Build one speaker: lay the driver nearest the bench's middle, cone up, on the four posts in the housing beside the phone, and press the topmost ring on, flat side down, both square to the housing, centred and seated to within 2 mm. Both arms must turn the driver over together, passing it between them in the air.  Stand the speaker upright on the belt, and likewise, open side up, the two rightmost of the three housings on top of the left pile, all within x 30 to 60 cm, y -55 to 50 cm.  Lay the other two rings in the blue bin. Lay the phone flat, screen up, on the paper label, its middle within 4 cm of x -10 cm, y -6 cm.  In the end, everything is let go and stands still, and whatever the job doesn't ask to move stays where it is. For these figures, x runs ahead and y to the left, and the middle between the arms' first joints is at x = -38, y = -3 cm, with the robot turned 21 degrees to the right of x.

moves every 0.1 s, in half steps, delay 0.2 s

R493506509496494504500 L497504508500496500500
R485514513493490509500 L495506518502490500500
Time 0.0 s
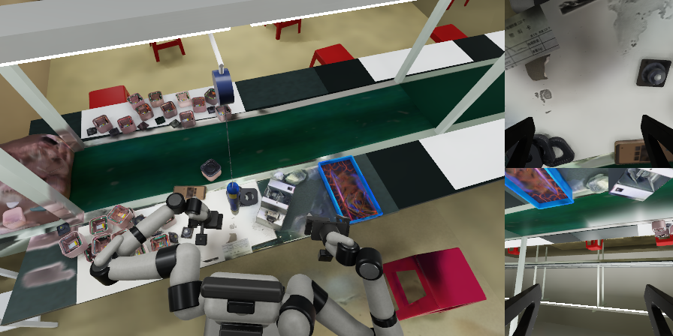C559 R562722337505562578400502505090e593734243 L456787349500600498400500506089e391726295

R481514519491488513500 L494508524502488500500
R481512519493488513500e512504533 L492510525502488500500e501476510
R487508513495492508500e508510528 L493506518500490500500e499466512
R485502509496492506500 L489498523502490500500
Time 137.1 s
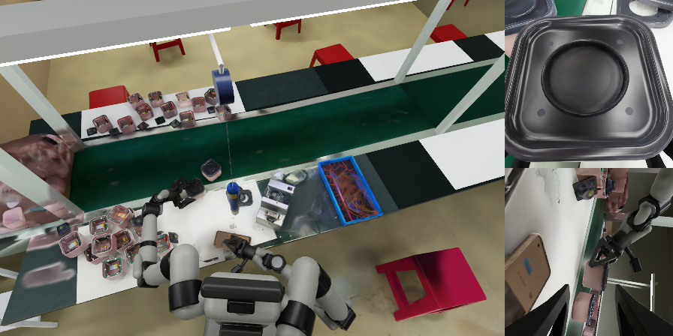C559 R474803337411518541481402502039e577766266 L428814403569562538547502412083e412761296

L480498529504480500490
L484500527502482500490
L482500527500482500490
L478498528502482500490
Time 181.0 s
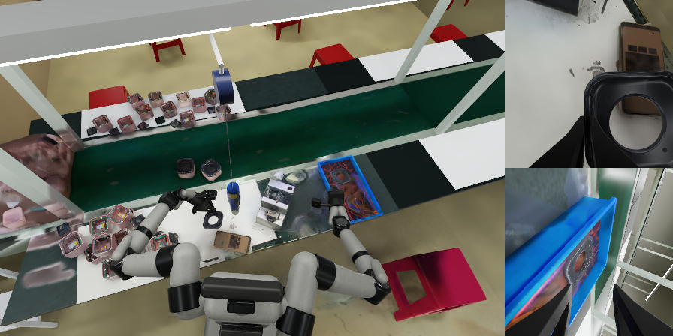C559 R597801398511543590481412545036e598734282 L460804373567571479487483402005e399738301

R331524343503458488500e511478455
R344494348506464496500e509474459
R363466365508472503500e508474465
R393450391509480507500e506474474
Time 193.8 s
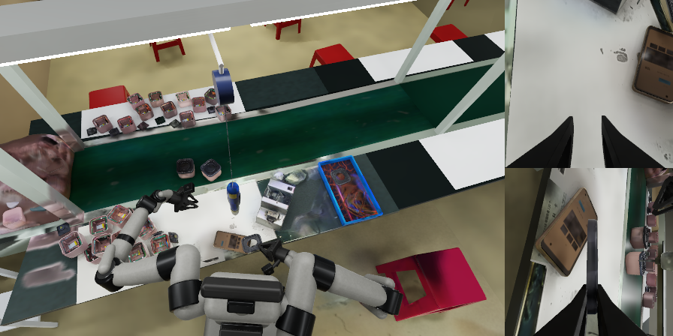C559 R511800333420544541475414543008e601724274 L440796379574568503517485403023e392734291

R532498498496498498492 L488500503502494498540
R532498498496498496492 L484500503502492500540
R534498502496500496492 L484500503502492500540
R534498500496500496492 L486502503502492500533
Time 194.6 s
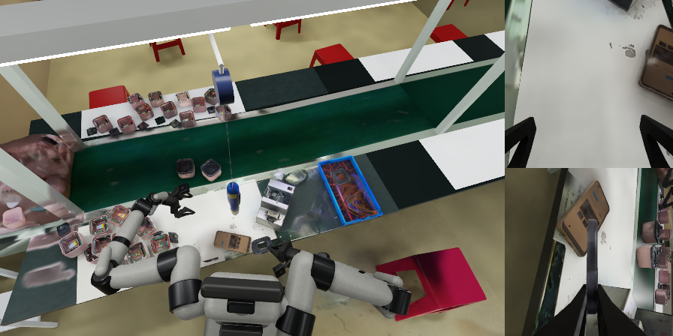C559 R522801330422549538472418549008e602716274 L435797379574567509525485404088e391732289

R532496504498500498492 L490500499502494498500
R532498504498500496492 L488500501502494498500
R534498506498502496492 L486500501502494500500
R534496504496502496492 L486500501502494500500
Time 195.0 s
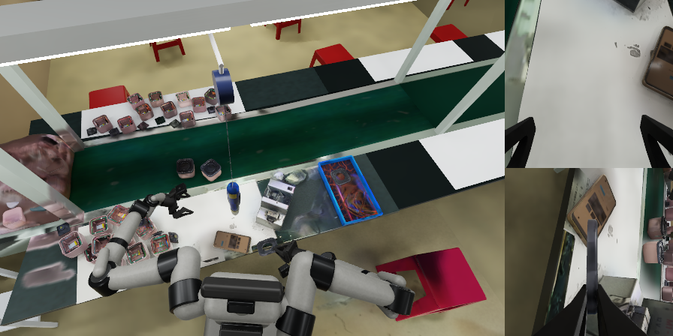C559 R528801330423552536470420551008e602712273 L433797379574566513529486405088e390730288

R534496506 L484500501502492500500
R535496508498500496492 L486500501502492500500
R534498506 L486500501502494500500
R530498504498502496492 L490500501502496500500
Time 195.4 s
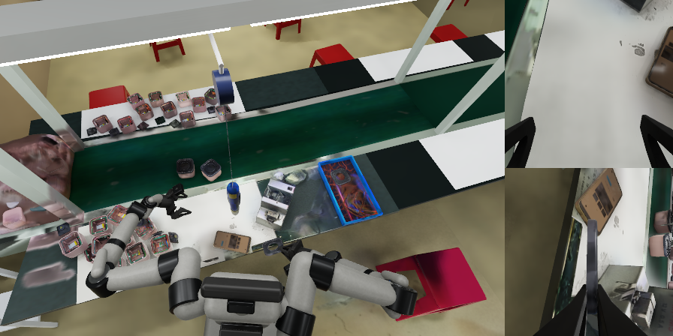C559 R534801330424555536469422554008e603709273 L430797379573566517533487407088e389729287

R531496508 L488500501502494500500
R529494512500502496492 L486500501504492500500
R533496514 L486500501504494500500
R533494514500502496492 L488502497502494500500
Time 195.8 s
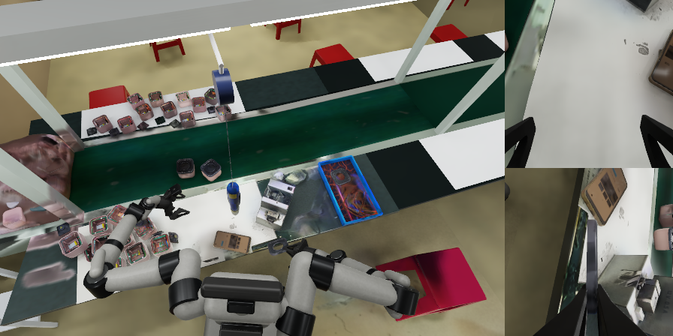C559 R539801330426557536468424556008e603706273 L428797379573565520537487408088e388727286

R533496512500504496492 L486500499502492500500e496470506
R531494512 L484500499500494502500
R533496514500502498492 L486500497500494500500
R527494514500502498492 L488502499
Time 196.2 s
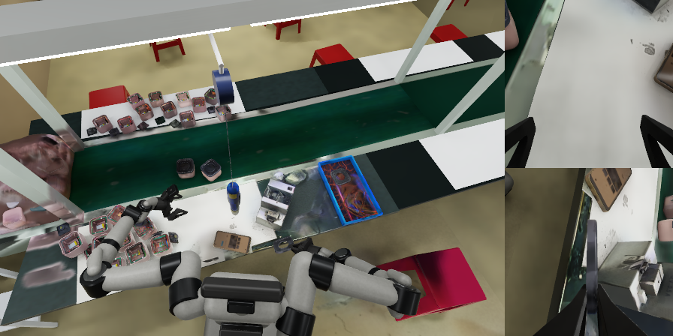C559 R546802332429560537466425557008e602705273 L425796379572565524541488410088e388722287

R525492514500504498492 L484506497500494502500
R525492516502504498492 L484506497502494502500e501466514
R529492520502504496492 L482504495500492502500
R530492522 L480502497500492502500
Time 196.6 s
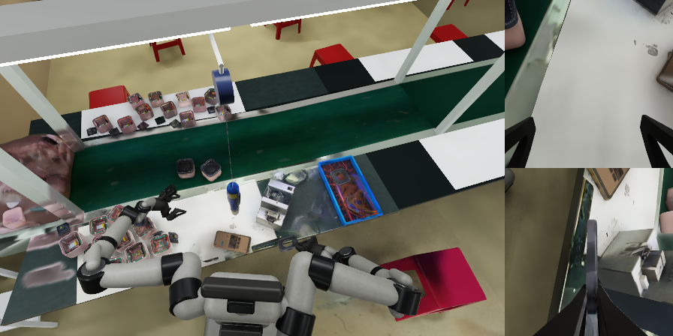C559 R550801334430561538467426558008e602704273 L423796379572564527544489411088e387717288

R530492522502502496492 L480502497500492500500
R529494520504504496492 L480492505504492500500
R525492520 L480492505504492502500
R527494518502504496492 L482496503502494502500
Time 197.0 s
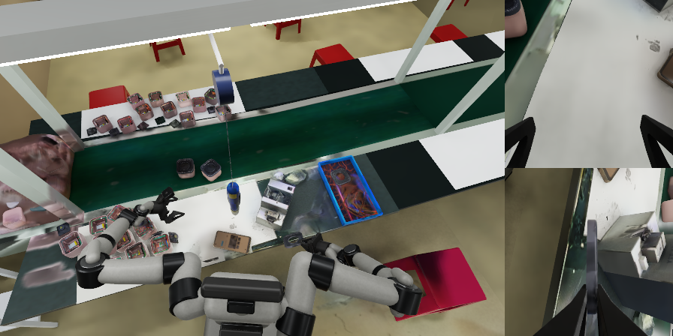C559 R555801337433562540466426558008e602703273 L421798377571564530548488413088e388711291

R524492522 L484494503504494502500
R522492523504504498492 L482496501504492500500
R526492526504504498492 L482498499502492500500
R522490525504504498492 L482494503502492502500
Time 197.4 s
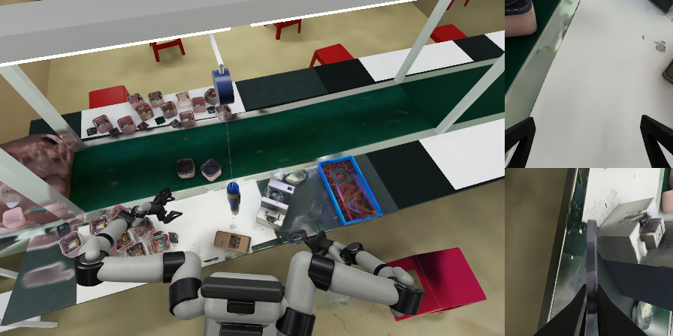C559 R560800341435563543466426558008e602703274 L418797377570563534551489415088e388708292

R524490526504504498492 L480494503502492502500
R522490525504504498492 L482494501504494500500
R524492524504504498492 L482496499504492500500
R520492523 L480498499502492502500
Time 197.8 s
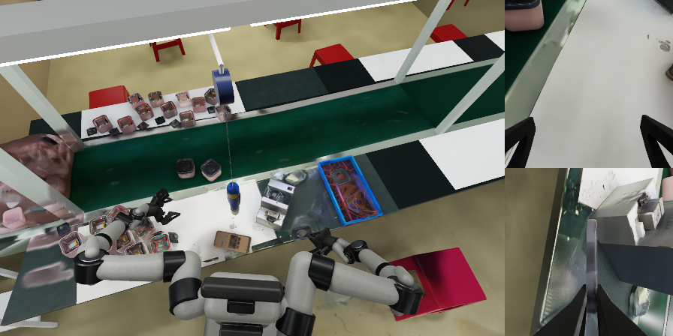C559 R565799344438564546467426558008e603702274 L416797376568563537555489417088e389706292

R520492525504502500492 L482494503502494502500
R518492525504504498492 L482492503504492502500
R518490527506504498492 L480496499502492502500
R520490527506504498492 L482496497502492500500
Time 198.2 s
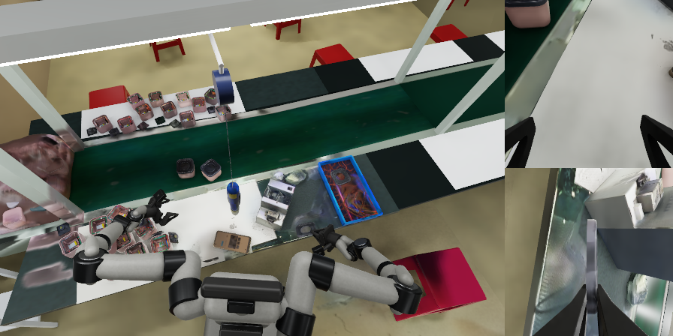C559 R570799348440564549467425557008e603703274 L413797375567563540558490419088e389704292

R524490528506504498492 L484492501504492500500
R522490529504506500492 L480496499502492502500
R522490529504506500492 L480494499502492502500
R518490525504504500492 L480494501502492500500
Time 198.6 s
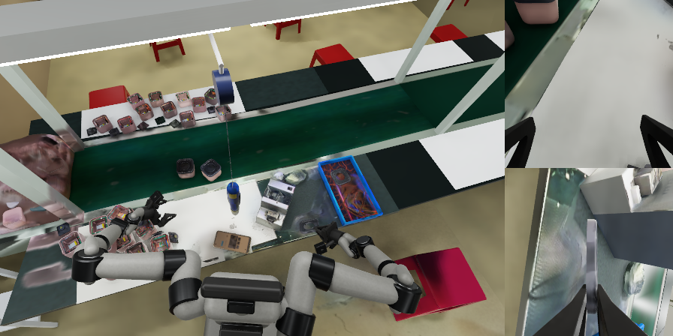C559 R574798352443563552468424556008e603704275 L410797374565562544562490422088e389702292

R520490525506504498492 L480494499502492500500
R520490527506504498492 L482494499504494502500
R520490529506504500492 L480496497504494502500
R520488529506506500492 L480494499504492502500
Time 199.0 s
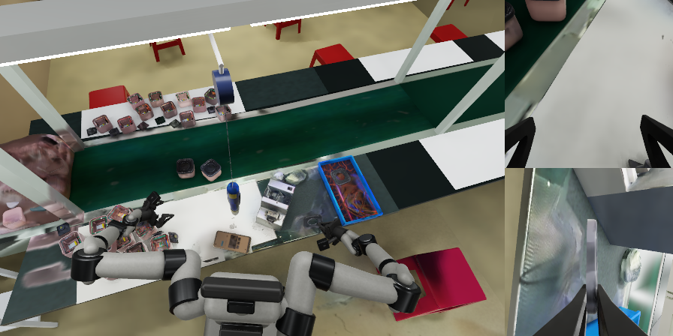C559 R578797356446563556469423556008e603705275 L408796373563562547565491425088e390700293

R520488527506506500492 L478496497502490502500
R520488527506504500492 L482494497502492502500
R522488529506504500492 L484492499502494500500
R518488527504506500492 L484494499502494500500
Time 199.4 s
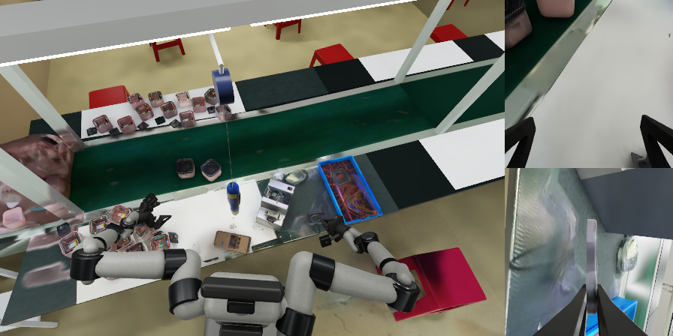C559 R582796360449562560470422555008e603706276 L404796372560562550569492428088e390699292

R516488525504506500492 L482494497502492502500
R520488527506506498492 L480496495502492502500
R524490526506506498492 L482494497504492502500
R524490528506506500492 L482494497504492500500
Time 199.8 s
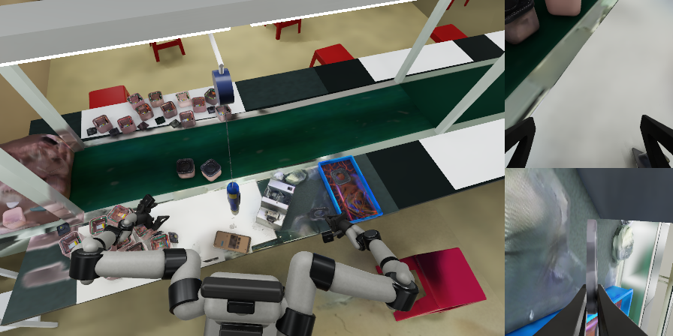C559 R586795364451560563471421553008e603707277 L402796371558562553571492430088e390698292

R522488529506506500492 L482494495502492502500
R520490527506506500492 L480494497502492502500
R520490525506506500492e504516496 L482492497502492502500
R520490525506506500492e504516496 L484494497502494500500
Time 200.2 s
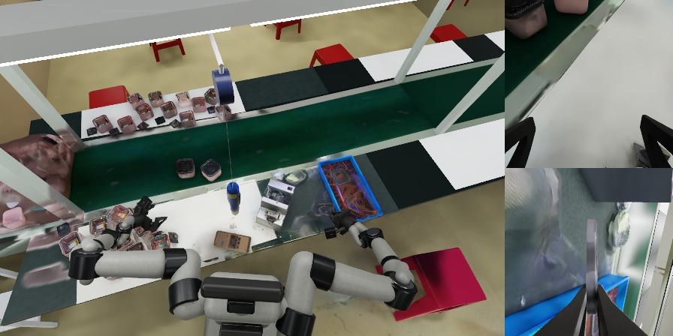C559 R590794369455559567473419552008e603709277 L399795370556561556574493434088e391696292

R519502513502506500492 L482494495502494502500
R520514505498506500492 L482492497504492502500
R525500516502508500492 L480494495502492502500
R522492523504508500492 L482494495502492500500
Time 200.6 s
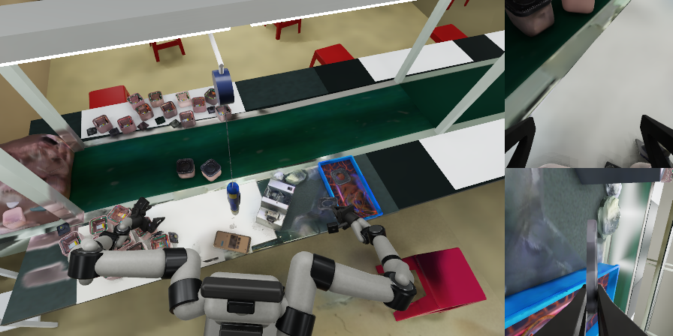C559 R594791374458556572474417549008e603711277 L397795368554561559577494436088e391695292

R524494522504508500492 L482492495502492502500
R526494524506508500492 L480494493502492502500
R524494524506508500492 L482492495504492502500
R519494521504508500492 L484494495504492502500
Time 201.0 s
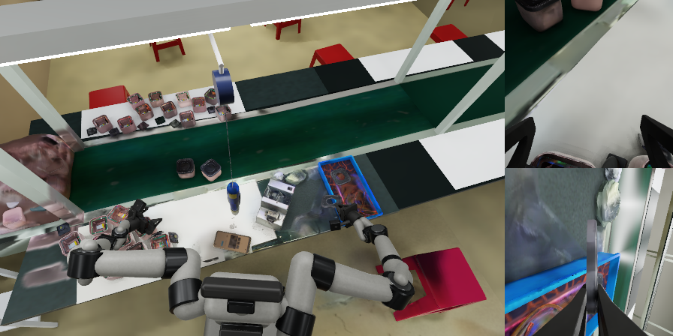C559 R599791377462554575476416549009e603714278 L394794367551561561580494440088e391694292

R521496519504508500492 L482494495502492502500
R527496520504508500492e502524496 L482492495502492502500
R530496522506510500492e500528496 L482492495502492502500
R523506513502510502492 L482494493502492500500
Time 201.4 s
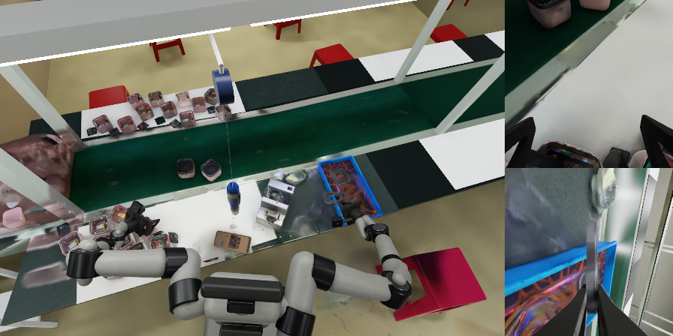C559 R604790381466552579478414547009e603716279 L391794365547560564583495444088e392693292

R518516507500510502492 L482494493504492500500
R525506514502510502492 L482494493502492502500
R529496520504510502492 L478494493502492502500
R521498515504508502492 L482492497502494502500
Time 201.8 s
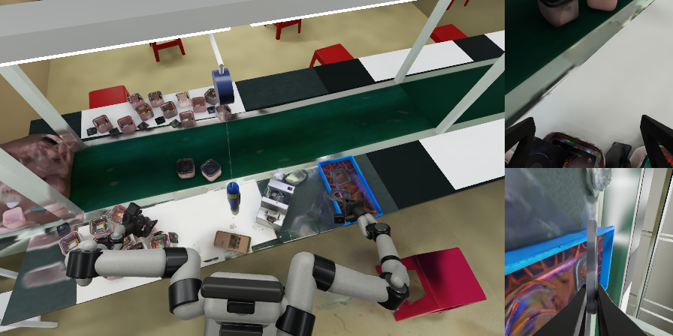C559 R608790384471550582481413546009e603720279 L389794363545559567585495448088e392692291

R517502513504508502492 L482494493502494502500
R523500515504510502492 L479492491502492502500
R531500516504512500492e496532496 L477492491502490502500
R529502516504510500492e494536494 L477492491502490504500
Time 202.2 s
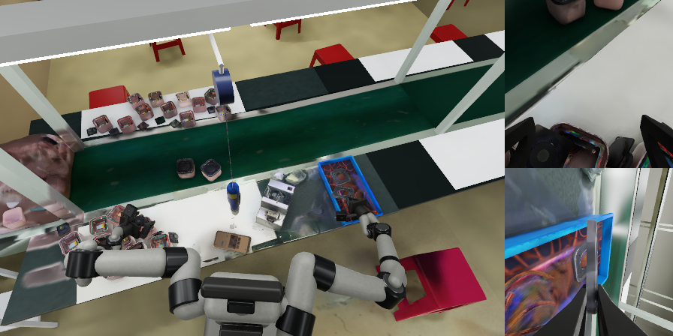C559 R613791387476548585485412545009e602724279 L386793362542559569587496451088e392692291

R525512510502510502492 L479492491504492504500
R520524505500510504492 L479492491502492502500
R518514507500508502492 L484494493502492500500
R521506511502508500492 L479494491502492502500
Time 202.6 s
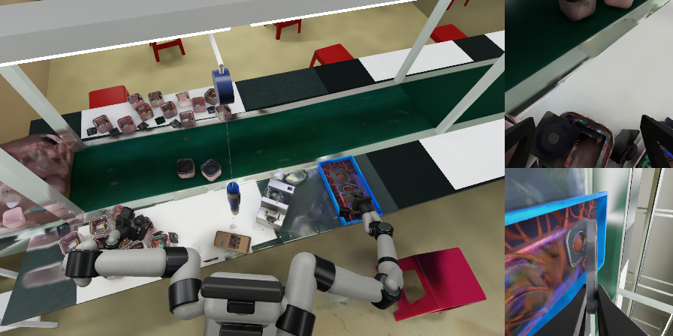C559 R619790390482545588489411543009e601729279 L383792360538559571589497455088e393690291

R525510512502510500492 L477494487502490502500
R527510514504512502492e486536505 L473494486502488502500
R525508516504512502492e486536507 L473492486502488504500
R523514511502510502492 L473490488504488504500
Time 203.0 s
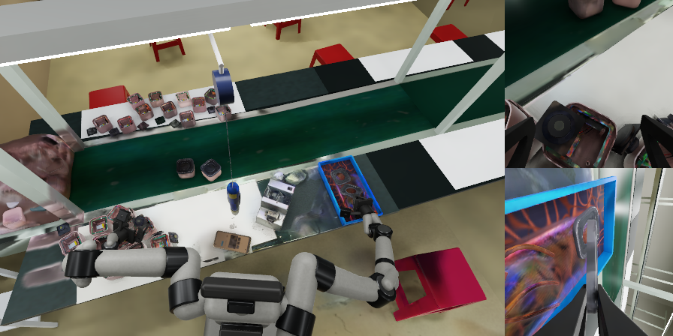C559 R623794391488544589492410543009e600733280 L380792357534559574592497460088e393690290

R514516503500506502492 L481492491502492502500
R504514506 L481494489502492502500
R503510512 L475494486502490502500
R501514512502502500492 L471494480502486502500
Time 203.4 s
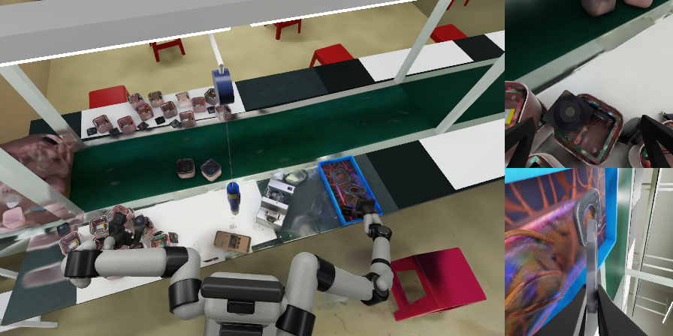C559 R627797392493543590496410543009e597739282 L376791355529558576594498466088e393689290

R495512514e483526513 L471492482502486502500
R497508510 L477492487502490502500
R498508506 L479494487502492502500
R496512502 L475494484502490504500
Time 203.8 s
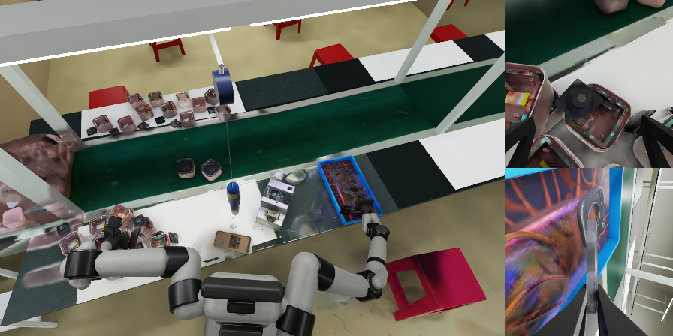C559 R628799395495541591496409541009e594743285 L372791350522558578596498474088e393689289

R494506506 L472496478502488504500
R497502508 L472496478502486502500
R496502506 L477496485500490502500
R496498506 L477496485500490502500
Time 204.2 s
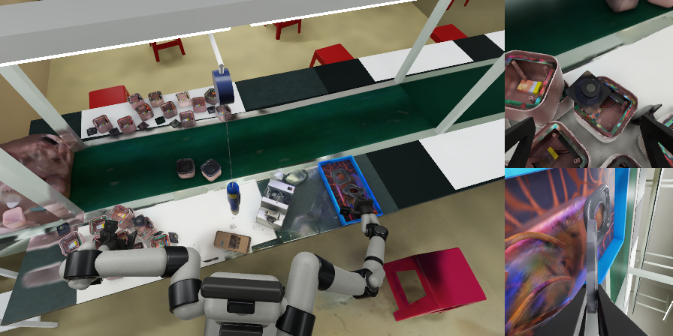C559 R628803394495543590496410543009e593744287 L369791347517557580598499479088e393688289

R496496506e490514505 L475494482502488502500
R498498506e488516505 L472496474502486502500
R496504504 L474496478502488502500
R492512501 L479496485502492502500
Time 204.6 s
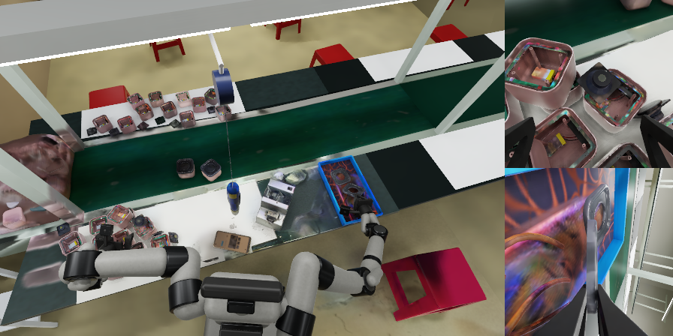C559 R629801396496541591495409541009e591746288 L364791342511557581599499488088e394688288

R494506500498498502528 L481498483500490502500
R496500500500498502528 L479498479500488502500
R498496502500500500523 L478500475500488502500
R498496502 L478500477502488502500
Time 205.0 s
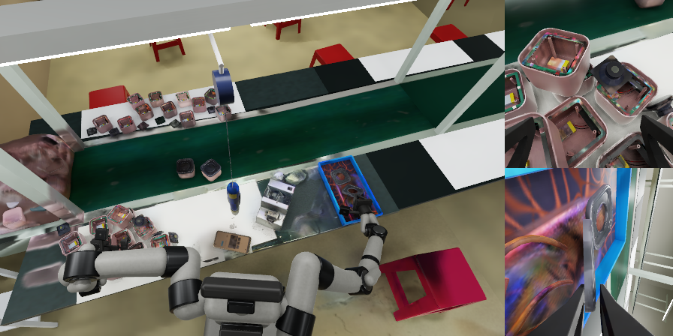C559 R628804395495542590496409542022e591747289 L361791339506558582600500493088e394688288

R496496502 L483500483502490500500
R504502498e494512498 L483502481500490500500
R504502498e492512499 L483500479500490500500
L480500473500488502500
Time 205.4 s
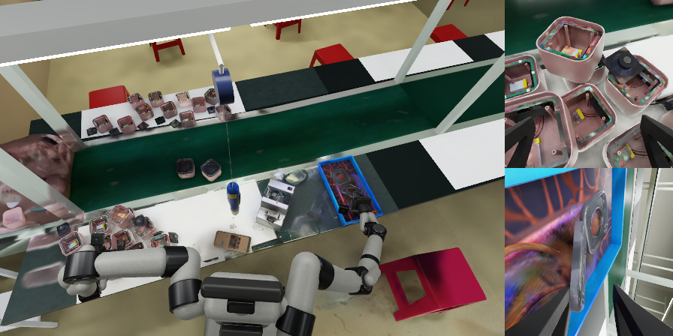C559 R627803397494542591496409542036e590747289 L358791335500558582600500500088e394689287

R488504501 L478502473502488502500
R494502500 L485502481502490500500
R499496492 L485504479500490500500
R503490482 L485504479500490500500
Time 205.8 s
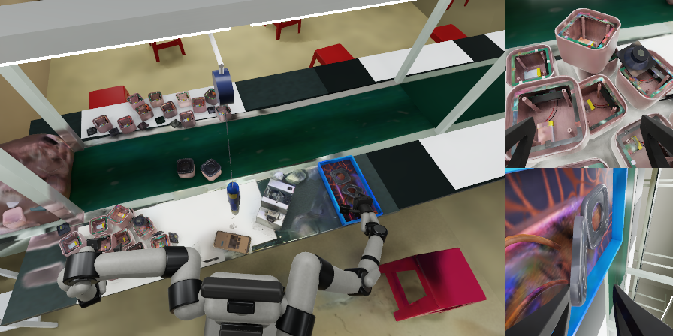C559 R628803396495542591496409542036e590748288 L354792330493558581600501508088e393689287

R508488475 L484506475500488500500
R520488473 L484506477500490500500
R515482479 L485504479500490500500
R511480481 L485504479500490500500
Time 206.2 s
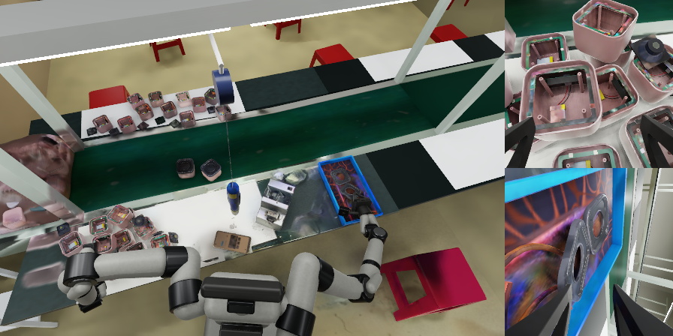C559 R626802393493542590496409542036e592749283 L351793326487558580599500516088e393690286

R513478483e506504472 L487504479500490500500
R511480485e504504476 L489504483502492500500
R507484487 L489504485502494500500
R507492491 L491502489
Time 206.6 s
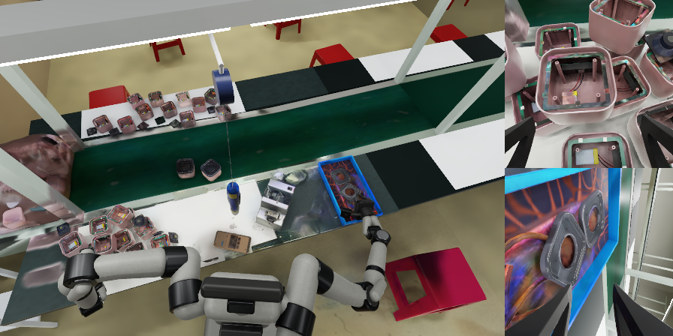C559 R627798390493542591496409542036e594749277 L349794322482559579597500523088e393691286

R512486493 L494502496
R510480497 L494502500500498500500
R510480497 L496502502
R510484497 L496502502
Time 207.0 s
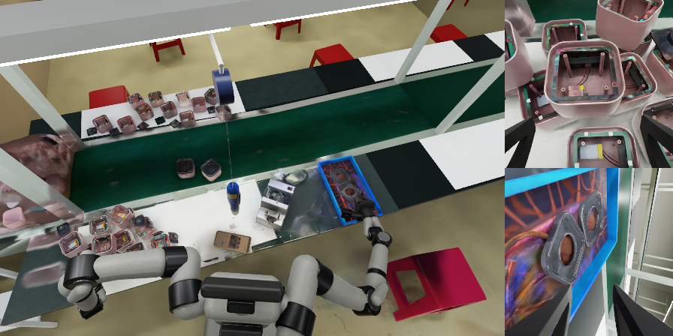C559 R626797389493542590496409542036e594749274 L348795320480558579597500525088e393692285

R510486495 L496502500e497502488
R510484497 L494504502500498500500e497502488
R510484497 L496504502
R508484497 L498504502
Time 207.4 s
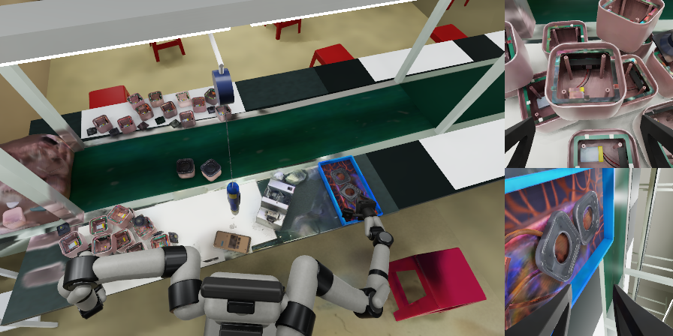C559 R627794388493542590496409542036e595748272 L347795320480558579597499525088e392692284

R508484497 L496502500500498502500
R508486497 L494502500
R510484497 L496504502
R510484497 L496504502
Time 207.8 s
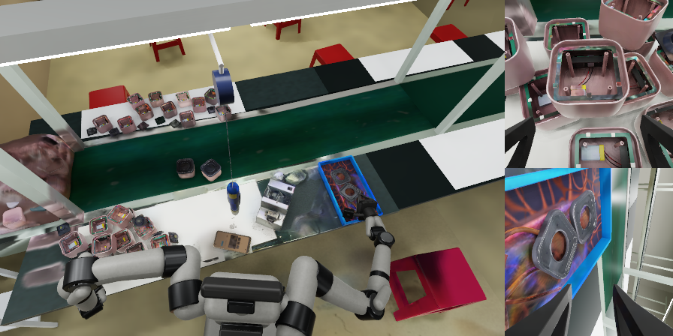C559 R627792388493542590496409542036e596747271 L347796320479558579597499526088e392692284

R508484497 L494502504500498500500
R508486499 L494502504
R508488499 L494502502
R508490499 L496502502
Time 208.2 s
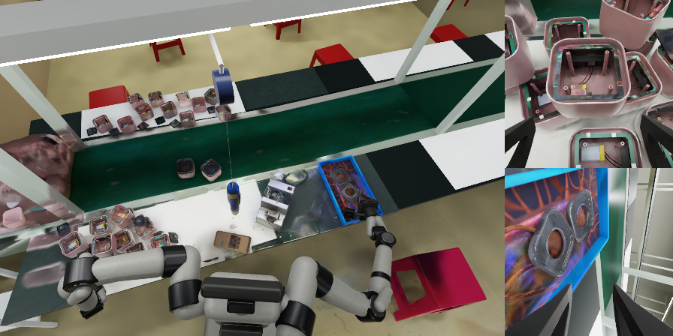C559 R627790387493542590496409542036e596747270 L347797320479558579597499526088e392693284

R506492500 L496500502
R506494502 L496500504
R508494501 L496500504
R508492501 L496500502
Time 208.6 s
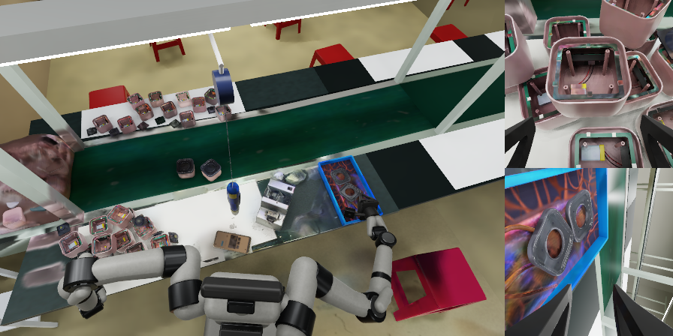C559 R627790387493542590496409542036e596747269 L347797320479558578597499526088e392693284

R506494500
R504496500
hold
hold
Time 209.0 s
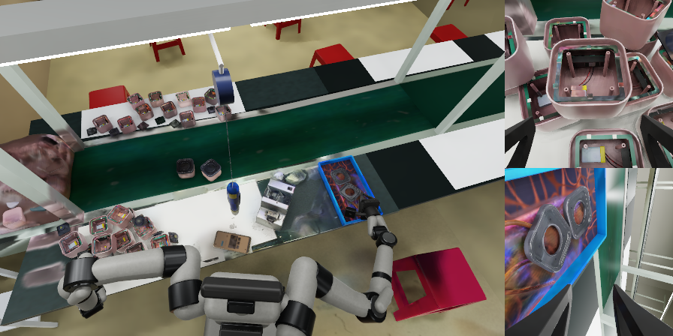C559 R628789387494542591496409542036e596747269 L346797320479558579596499526088e392693284

hold
L498500504
L499502508
L499502510502500502500
L501502510
L501502510
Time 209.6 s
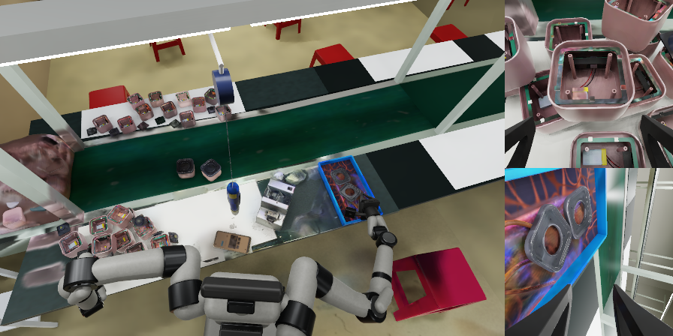C559 R628789387494542591496409542036e596747269 L346797321478558578596500527088e392693284

L501500512
L501502510
L503504510
L501504510502502500500
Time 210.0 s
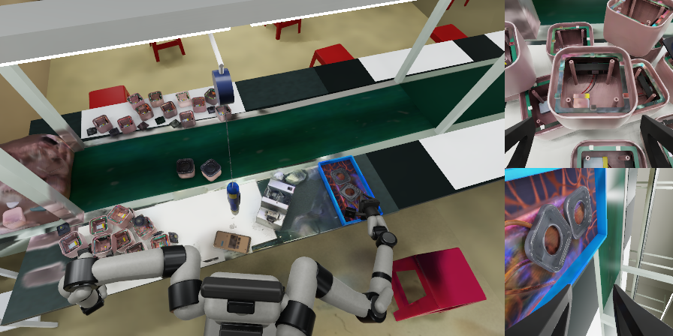C559 R628789387494542591496409542036e596747269 L345797323477557579596500528088e392694284

L501502510
L503500508
L504500506
hold
